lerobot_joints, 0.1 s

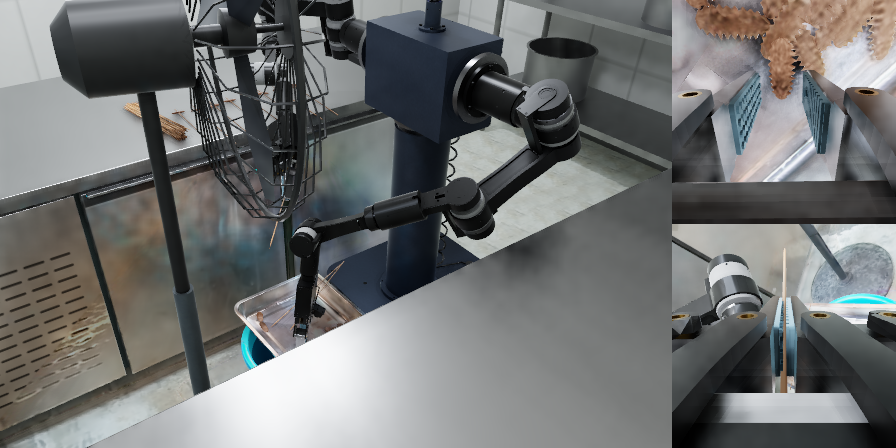R joints -9 29 -120 82 33 51, 417 -30 741, 40 68 -61, 31 -73 -61, 1. L joints 33 101 -29 122 -61 -7, 463 96 353, 15 4 -99, 67 73 13, 29. Camera 1024 1099 1522, -46 -69 -56, -83 56 0
{"right_j1.pos": -9.2, "right_j2.pos": 29.0, "right_j3.pos": -120.1, "right_j4.pos": 82.0, "right_j5.pos": 33.0, "right_j6.pos": 50.6, "right_grip.pos": 2, "left_j1.pos": 33.0, "left_j2.pos": 101.0, "left_j3.pos": -29.3, "left_j4.pos": 121.9, "left_j5.pos": -60.8, "left_j6.pos": -6.6, "left_grip.pos": 34}

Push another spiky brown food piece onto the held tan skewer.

{"right_j1.pos": -9.2, "right_j2.pos": 29.0, "right_j3.pos": -120.1, "right_j4.pos": 82.0, "right_j5.pos": 33.0, "right_j6.pos": 50.6, "right_grip.pos": 0, "left_j1.pos": 33.3, "left_j2.pos": 101.6, "left_j3.pos": -28.4, "left_j4.pos": 122.2, "left_j5.pos": -60.7, "left_j6.pos": -6.6, "left_grip.pos": 36}
